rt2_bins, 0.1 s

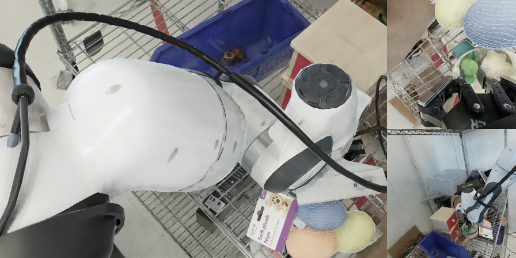R 729 -130 46, 23 -9 -97, -82 51 -25, 32. Camera 328 -250 885, 27 36 -89, 79 -61 0

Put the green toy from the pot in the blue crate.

0 128 128 125 128 128 129 160
